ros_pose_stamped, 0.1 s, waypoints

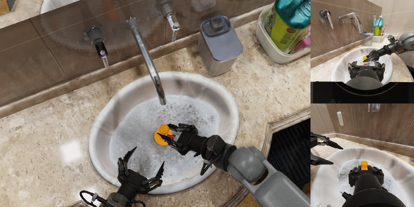R 402 -126 4, 66 52 -53, 62 -78 0, 30. L 330 -57 88, 57 -67 -48, -77 -64 0, 89. Camera 167 -7 1178, 26 -11 -96, -38 -92 0
right_pose: {position: {x: 0.4015, y: -0.1263, z: 0.0042}, orientation: {x: -0.827, y: -0.288, z: -0.456, w: 0.158}}
right_gripper: {position: 0.0297}
left_pose: {position: {x: 0.3303, y: -0.0571, z: 0.0881}, orientation: {x: 0.778, y: -0.364, z: 0.465, w: 0.216}}
left_gripper: {position: 0.0891}

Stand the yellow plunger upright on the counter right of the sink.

right_pose: {position: {x: 0.4016, y: -0.1441, z: 0.0647}, orientation: {x: -0.827, y: -0.284, z: -0.459, w: 0.155}}
right_gripper: {position: 0.0000}
left_pose: {position: {x: 0.3302, y: -0.0572, z: 0.0882}, orientation: {x: 0.779, y: -0.362, z: 0.465, w: 0.214}}
left_gripper: {position: 0.0894}
